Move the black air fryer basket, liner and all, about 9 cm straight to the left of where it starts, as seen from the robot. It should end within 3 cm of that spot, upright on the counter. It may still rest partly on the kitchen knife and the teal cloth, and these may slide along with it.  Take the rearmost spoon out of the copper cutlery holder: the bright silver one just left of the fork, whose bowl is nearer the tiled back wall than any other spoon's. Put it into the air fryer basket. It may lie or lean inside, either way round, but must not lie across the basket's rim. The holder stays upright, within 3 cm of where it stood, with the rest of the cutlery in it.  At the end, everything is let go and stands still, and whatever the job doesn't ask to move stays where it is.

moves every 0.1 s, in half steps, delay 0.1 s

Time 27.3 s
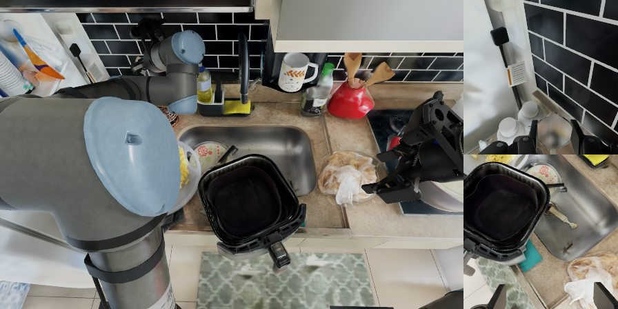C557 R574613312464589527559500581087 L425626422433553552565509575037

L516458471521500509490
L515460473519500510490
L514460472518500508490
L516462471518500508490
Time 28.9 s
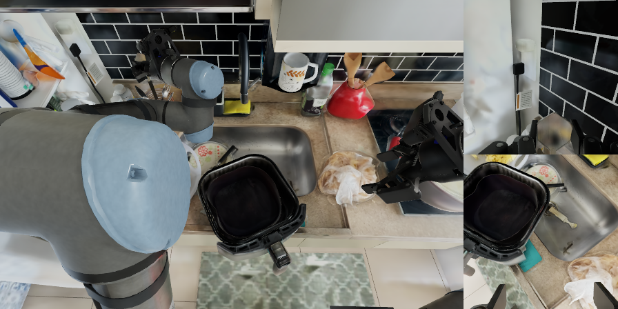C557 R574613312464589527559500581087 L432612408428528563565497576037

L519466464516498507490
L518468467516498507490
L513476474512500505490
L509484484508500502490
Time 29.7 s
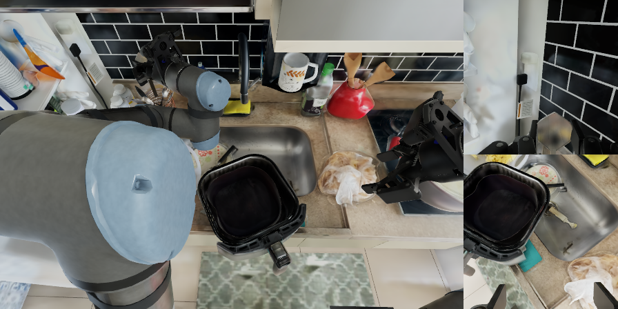C557 R574613312464589527559500581087 L435607403427520565565493575037

L501494497
L500496500
hold
hold
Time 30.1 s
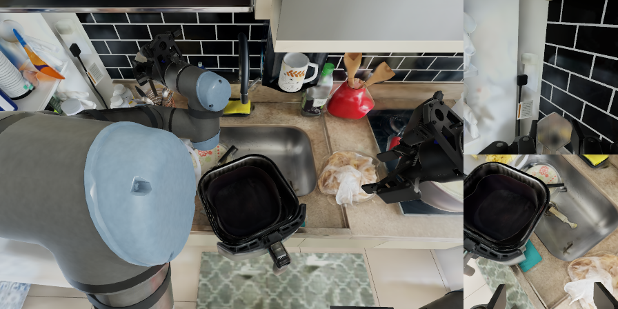C557 R574613312464589527559500581087 L435606402427520565565492575037

hold
L501500502
L505500504498502496490
L512502509494506494490
L521504514492510490490
L530508518490512485490
L540514519486516478490
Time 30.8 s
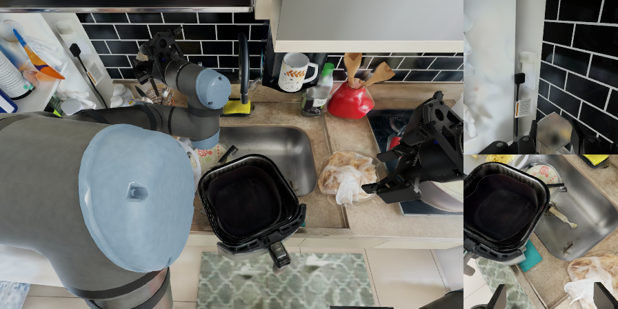C557 R574613312464589527559500581087 L437606403429522566567492574037

L550520516481518474490
L558526509477520467490
L565534498474520462490
L572542486469518456490
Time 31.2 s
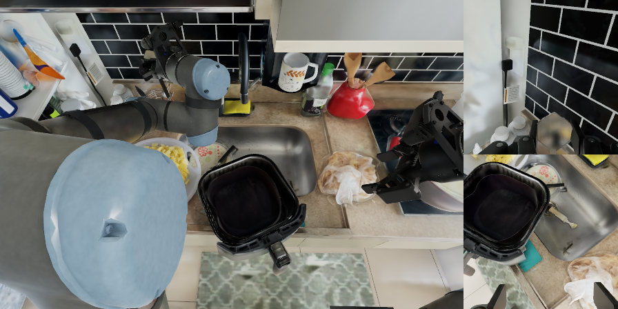C557 R574613312464589527559500581087 L442608405436534569571490570037

L578550468466516450490
L583556448461512446490
L588562424459508442490
L591564400456502440490
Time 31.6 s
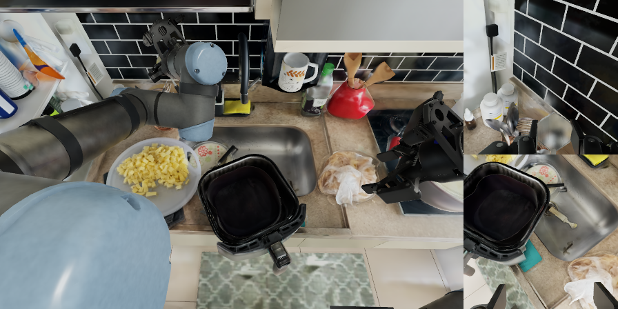C557 R574613312464589527559500581087 L453614402452557567573484566037

L594564376452498437490
L596562354447492438490
L594558334446488439490
L591550317444482439490
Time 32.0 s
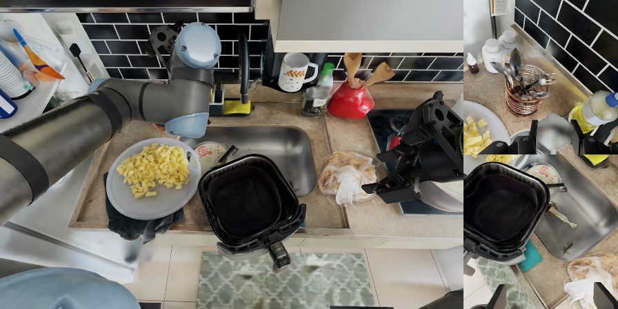C557 R574613312464589527559500581087 L463621390467577555569480569037

L589542305443478442490
L587532297443474447490
L583524295444472451490
L578514297445470455490
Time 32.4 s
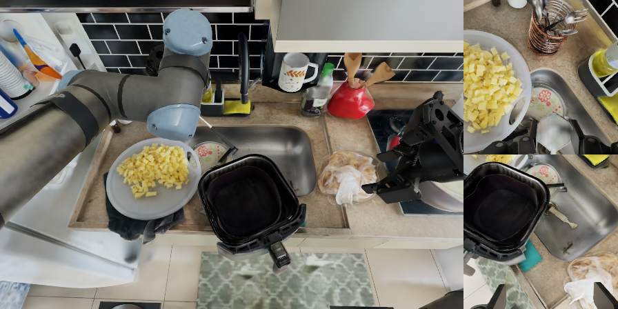C557 R574613312464589527559500581087 L474626367484593533558481579037

L571506306448470460490
L565500319451470465490
L556496337457472471490
L547492360463476475490
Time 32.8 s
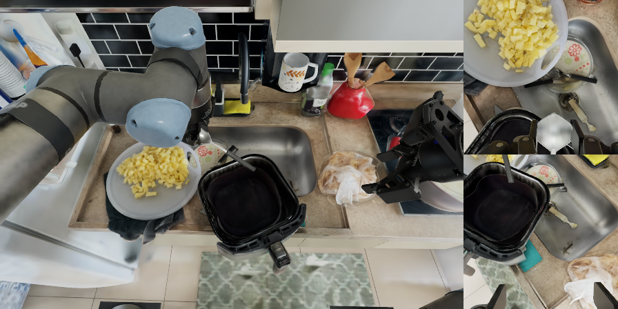C557 R574613312464589527559500581087 L482627344499599511546490588037

L538492386469480481490
L527494417479486486490
L517496447486490492490
L509500470491494496490
